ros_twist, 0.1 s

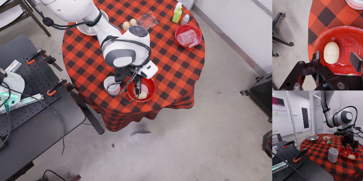R 475 -354 95, -19 -25 -95, 55 77 -31, 64. Camera 302 -533 882, 20 21 -96, 77 -63 2

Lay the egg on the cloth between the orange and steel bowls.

twist: {linear: {x: 0.000, y: 0.000, z: 0.000}, angular: {x: 0.00, y: 0.00, z: 0.00}}
gripper: {position: 0.064}
